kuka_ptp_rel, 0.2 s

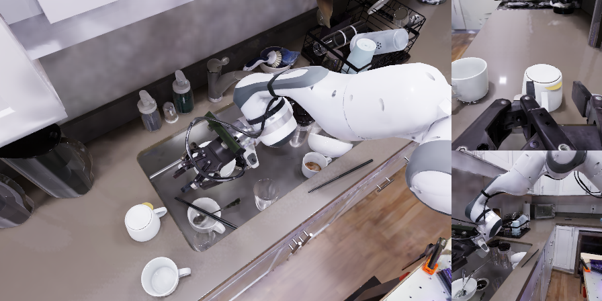R joints 10 46 0 -94 88 107 43, 642 345 135, -1 97 -25, 100 0 -2, 45. Camera 288 442 841, 44 -30 -85, -56 -83 0

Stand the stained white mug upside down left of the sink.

PTP_REL {A1 0.28, A2 0.02, A3 -0.37, A4 0.07, A5 0.17, A6 -0.17, A7 0.00}
GRIP(44.9)
